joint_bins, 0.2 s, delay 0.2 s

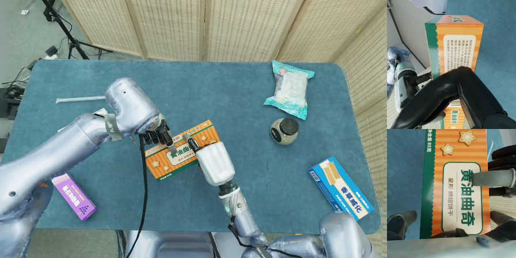R joints 47 -102 5 -95 -73 91 -40, 402 -30 207, 40 57 -71, 59 43 68, 97, tips -12 75 130, -25 161 133, -25 77 86, -40 78 73, -56 70 69. L joints -94 -83 -52 -46 -90 82 108, 415 28 211, -47 -63 -62, 68 20 -71, 46, tips 8 88 119, 26 130 143, 32 71 98, 44 75 81, 57 70 67. Camera 233 -34 850, 35 0 -94, 2 -100 0

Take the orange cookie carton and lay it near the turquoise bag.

128 128 128 128 128 129 127 105 128 128 128 128 128 128 128 128 128 128 128 128 128 128 128 128 128 128 128 128 129 128 0 128 128 128 128 128 128 128 128 128 128 128 128 128 128 128
